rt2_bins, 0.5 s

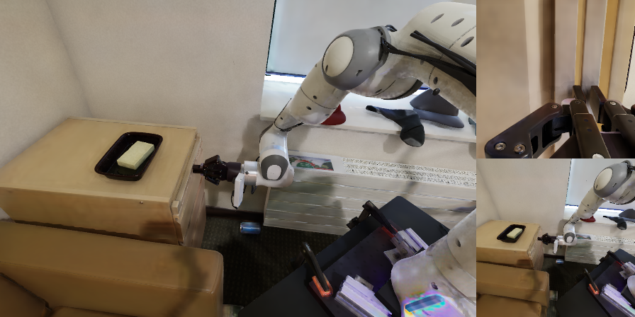R 656 177 -56, 59 81 -1, 2 0 100, 15. Camera 76 408 525, 62 -44 -65, -54 -84 6

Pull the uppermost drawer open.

0 129 130 128 139 119 129 52
